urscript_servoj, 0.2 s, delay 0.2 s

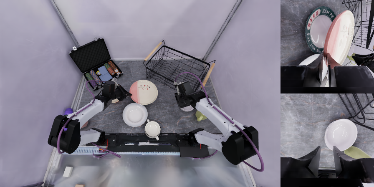R joints 22 67 47 -46 13 3, 230 -250 102, 45 -6 -89, 24 -95 18, 33. L joints -19 74 37 -2 17 -54, 297 117 116, 60 -52 -61, 18 -65 74, 8. Camera -110 15 851, 49 3 -87, 1 -100 -3
servoj([0.3754, 1.1669, 0.8126, -0.7949, 0.2282, 0.0447]) # right
rq_move(154) # right
servoj([-0.3396, 1.2869, 0.6405, -0.0368, 0.2905, -0.9503]) # left
rq_move(231) # left

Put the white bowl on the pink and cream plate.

servoj([0.3706, 1.1978, 0.7623, -0.7157, 0.2251, 0.0405]) # right
rq_move(151) # right
servoj([-0.3396, 1.2869, 0.6405, -0.0368, 0.2905, -0.9532]) # left
rq_move(255) # left
